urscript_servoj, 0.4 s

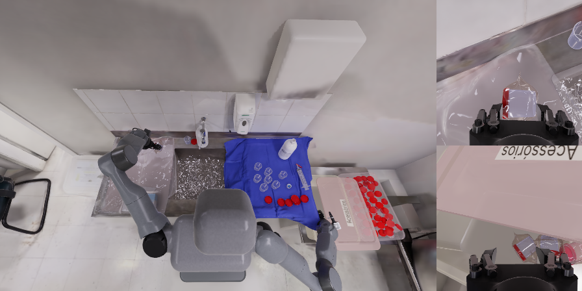R joints 65 -41 -118 69 109 -18 10, 169 -798 200, 43 -37 -83, -89 -34 -31, 66. L joints 114 64 -25 -76 -126 20 23, 598 401 456, 34 -8 -94, -37 -93 -6, 54. Camera -20 -11 1637, 47 -2 -88, 0 -100 2
servoj([1.1268, -0.7083, -2.0565, 1.2067, 1.9026, -0.3214, 0.1720]) # right
rq_move(65) # right
servoj([1.9917, 1.1224, -0.4448, -1.3312, -2.2049, 0.3413, 0.3943]) # left
rq_move(102) # left

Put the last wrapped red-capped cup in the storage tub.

servoj([0.7298, -0.7440, -1.7630, 1.5123, 1.8406, -0.3786, 0.1818]) # right
servoj([1.7863, 1.0843, -0.3538, -1.4820, -2.0263, 0.2546, 0.5352]) # left
rq_move(107) # left
